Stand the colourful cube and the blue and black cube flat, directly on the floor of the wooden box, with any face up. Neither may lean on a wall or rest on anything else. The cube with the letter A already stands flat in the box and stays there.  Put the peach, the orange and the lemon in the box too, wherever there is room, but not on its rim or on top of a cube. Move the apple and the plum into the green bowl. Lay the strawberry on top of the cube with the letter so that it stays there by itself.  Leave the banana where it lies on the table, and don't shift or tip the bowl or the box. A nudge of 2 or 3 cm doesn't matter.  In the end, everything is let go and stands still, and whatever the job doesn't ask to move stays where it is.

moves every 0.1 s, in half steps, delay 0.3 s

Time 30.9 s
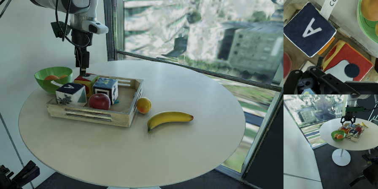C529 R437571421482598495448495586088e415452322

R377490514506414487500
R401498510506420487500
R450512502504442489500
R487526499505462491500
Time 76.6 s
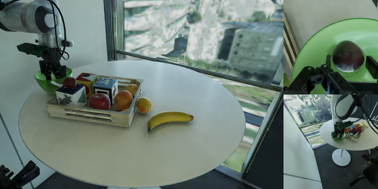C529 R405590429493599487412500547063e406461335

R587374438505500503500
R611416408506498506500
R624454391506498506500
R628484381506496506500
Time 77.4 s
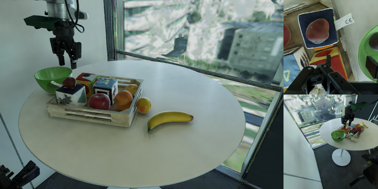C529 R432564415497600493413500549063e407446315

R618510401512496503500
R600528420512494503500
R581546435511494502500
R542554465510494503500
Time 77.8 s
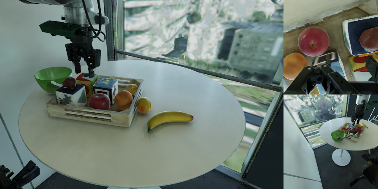C529 R453565399497600497413499549063e409443307

R513558487507494504500
R498544503504496505500
R494530510504496505500
R497518512504496505500
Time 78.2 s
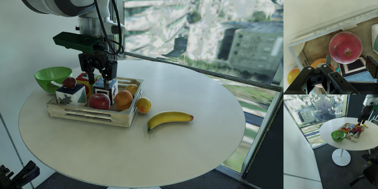C529 R466570388498600500413498549063e411442303

R498510515504496505500
R497508512504496505500
R497508512504496505500
R500508512503496502500
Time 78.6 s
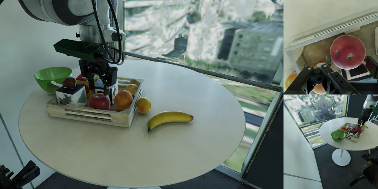C529 R466574387498600500413498549063e412443305

R501508510
R500504507
R502502504
R503498502
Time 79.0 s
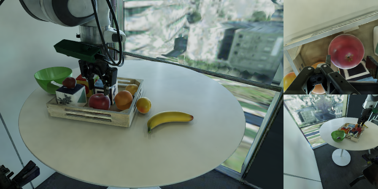C529 R466574388496600502412496548063e412443305

R504498500
R504498500
R500498500
hold
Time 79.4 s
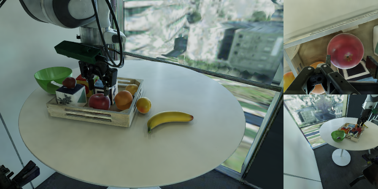C529 R466575389496600502412496547063e413443306

hold
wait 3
R497522501501500505525
R496544502503500511525
R496564502504500509522
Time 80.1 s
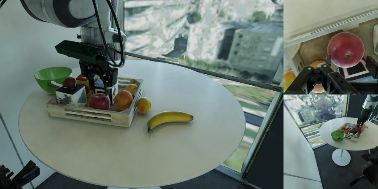C529 R466575389496600502412496547063e413443306

R501574505504500505513
R500568507
R498556508
R497544505
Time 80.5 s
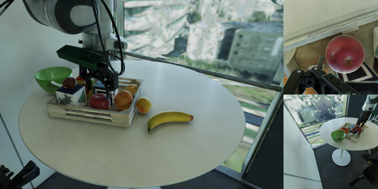C529 R465580389492600503412492548086e415445308

R496536502
R499522502
R499512502
R499504502
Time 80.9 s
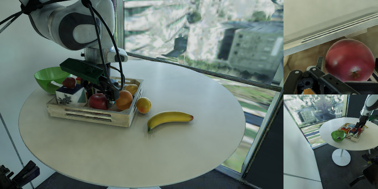C529 R465589389491600503413491548088e419448312

hold
hold
hold
hold
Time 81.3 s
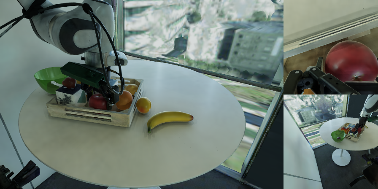C529 R464591389491600504413491548088e420449313

hold
R498502496
R498500496
hold
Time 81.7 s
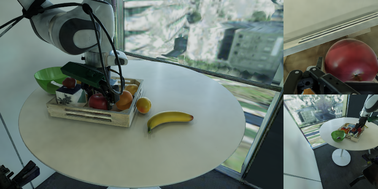C529 R465591390492600504412491547088e420449313

hold
hold
hold
R500498500500500500460
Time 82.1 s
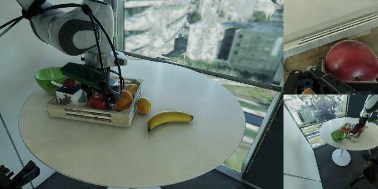C529 R464591389492600504412491547088e420449313

R500498500500500500460
R500498500500500500460
R499498497499500502460
R499500497499500502460
R499500497499500502460
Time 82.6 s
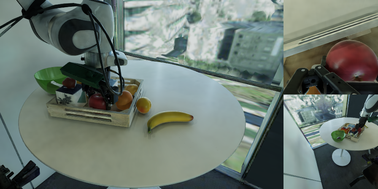C529 R465591389492600505412491547076e420449313

R499500497497500501460
R498476496
R499454495
R497416493
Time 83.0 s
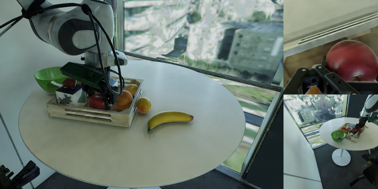C529 R464591389492600505412491547075e419449313

R497384493
R495350497
R493328500
R468334523497502498490
R445348544
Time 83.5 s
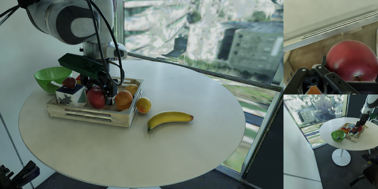C529 R464582390491600505412490547075e416446309

R411404575495504497490
R389456594493504496490
R382506606493504496490
R386534608491504495490
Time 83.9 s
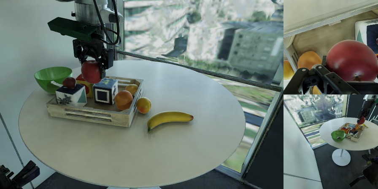C529 R459558394492599506412490545075e408440300

R393548615491506495490
R400554624494506494490
R403558630496506495490
R401560634499506495490
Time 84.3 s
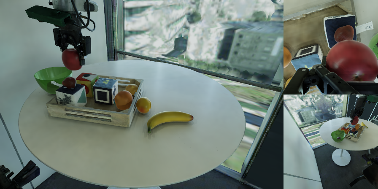C529 R439556408492600505411491545075e404441303

R409566627499506495490
R415574622499506495490
R443580599499506495490
R469586579500506496490
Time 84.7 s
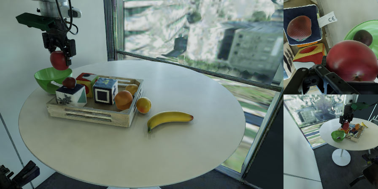C529 R420563423493600503411492545075e405446315

R495580555500506496490
R511572539500506496490
R517556526501506494490
R515544521501506494490
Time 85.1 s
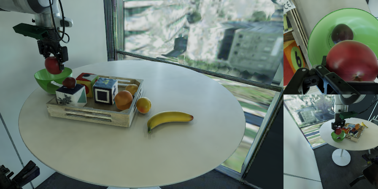C529 R408574434493600502411493545075e405453326

R513528517501506494490
R511518516500506493490
R511516513500504493490
R511516513500504493490
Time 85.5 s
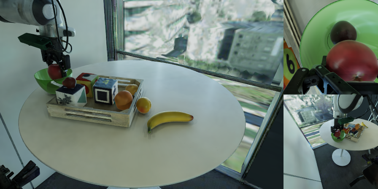C529 R409581436492600502411492545075e407457331

R511516513499504495490
R511516513499504495490
R509514512500504496490
R505510510
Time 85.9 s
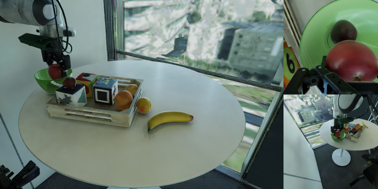C529 R409581436493600502411492545075e407457331

R502504508
R500496504
R502492501
R501492498
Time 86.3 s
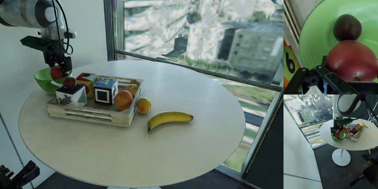C529 R410584437495600502412494547075e407459333

R502494497
R500496496
R500496496
R500496496
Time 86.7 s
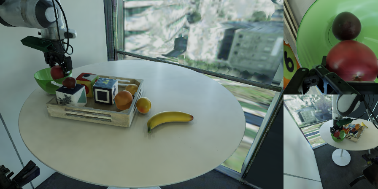C529 R410584438495600502412494547075e407459333

R500496496
R500496496
R500496496
R499496495
R499498495
R500500493
R499502495
R500502496
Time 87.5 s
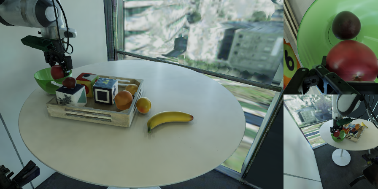C529 R410583438495600503412494547075e407459333

hold
hold
hold
hold
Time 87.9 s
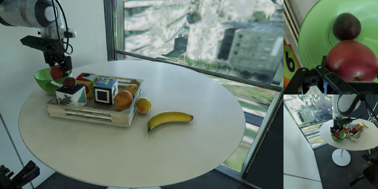C529 R410584438495600502412495547075e407459333

R499498502500500500514
R499498502500500500513
R499498502500500500513
R500498500500500500506
R499488497
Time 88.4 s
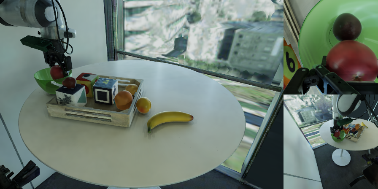C529 R410583437495600502412495547078e407458333

R500476496
R501448494499502502500
R501424491497506501500
R514386480495516501500
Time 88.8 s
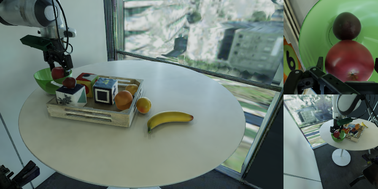C529 R410582438495600503412495547087e406458332

R526358472493528503500
R566366456493542503500
R602386443493552503500
R631440430493556503500
